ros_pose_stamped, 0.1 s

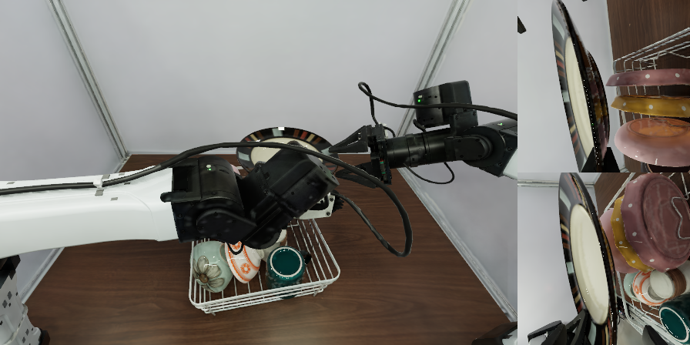R 299 -160 294, 28 87 -41, -16 -38 -91, 57. L 248 -34 283, 88 -22 -43, -41 13 -90, 4. Camera -87 5 582, 77 0 -63, 0 -100 0
right_pose: {position: {x: 0.2989, y: -0.1599, z: 0.2941}, orientation: {x: -0.826, y: 0.145, z: -0.077, w: 0.539}}
right_gripper: {position: 0.0567}
left_pose: {position: {x: 0.2481, y: -0.0340, z: 0.2834}, orientation: {x: -0.512, y: 0.672, z: -0.417, w: 0.336}}
left_gripper: {position: 0.0041}

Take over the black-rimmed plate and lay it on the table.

right_pose: {position: {x: 0.3059, y: -0.1530, z: 0.2879}, orientation: {x: -0.826, y: 0.152, z: -0.086, w: 0.535}}
right_gripper: {position: 0.0583}
left_pose: {position: {x: 0.2481, y: -0.0339, z: 0.2886}, orientation: {x: -0.512, y: 0.669, z: -0.422, w: 0.334}}
left_gripper: {position: 0.0000}
